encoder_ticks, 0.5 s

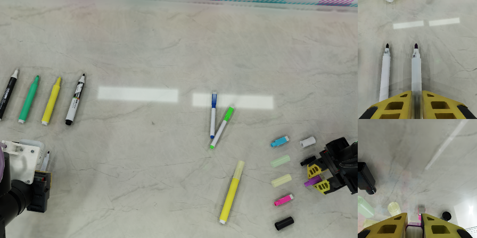R joints -7 113 74 -67 -23 54, 293 -277 40, -21 41 -89, -90 -44 1, 12. L joints -1 71 24 -10 1 5, 278 297 36, 54 -3 -84, -10 -99 -3, 8. Camera 149 3 755, 35 1 -94, 4 -100 0
1974,3331,2890,1288,1791,2663,12,2036,2853,2326,1931,2062,2103,8

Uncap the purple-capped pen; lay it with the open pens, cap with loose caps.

1970,3350,2871,1343,1814,2669,0,2047,2904,2283,2065,2098,2121,0
